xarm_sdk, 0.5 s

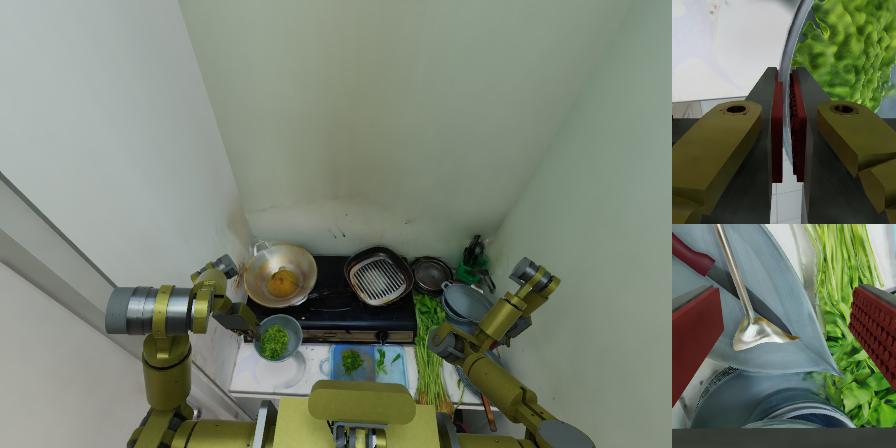R 375 -451 233, -10 24 -97, 26 94 20, 61. L 337 322 292, -1 -23 -97, -1 -97 23, 3. Camera -69 28 1361, 65 4 -76, 5 -100 0
right.set_servo_cartesian([375.5, -451.4, 233.0, 168.2, -9.2, 166.4])
right.set_gripper_position(629)
left.set_servo_cartesian([337.1, 321.7, 292.0, 166.9, 0.4, -0.7])
left.set_gripper_position(33)

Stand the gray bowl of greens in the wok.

right.set_servo_cartesian([375.6, -451.4, 233.2, 168.2, -9.1, 166.5])
right.set_gripper_position(633)
left.set_servo_cartesian([364.1, 317.4, 360.0, 166.2, -0.2, 9.6])
left.set_gripper_position(0)
